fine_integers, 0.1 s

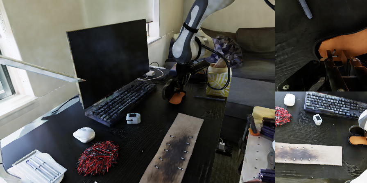R 485 -287 42, 11 -6 -99, 24 97 -3, 23. Camera 158 611 497, 50 -75 -44, -84 -54 -5
48479,-28730,4216,3648,29985,-650,2289

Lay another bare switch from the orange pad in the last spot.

49331,-29148,3144,3666,29958,-527,2305
